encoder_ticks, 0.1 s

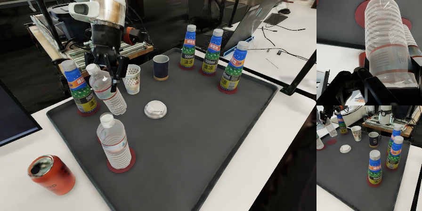R joints 0 10 -23 -132 -48 163 88, 564 -247 195, 29 -42 -86, 90 43 9, 59. Camera 943 -350 477, -55 44 -71, 64 77 -1
2044,2157,1788,547,1500,3900,3054,59

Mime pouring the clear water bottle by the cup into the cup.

2099,2229,1711,602,1253,3920,3258,19
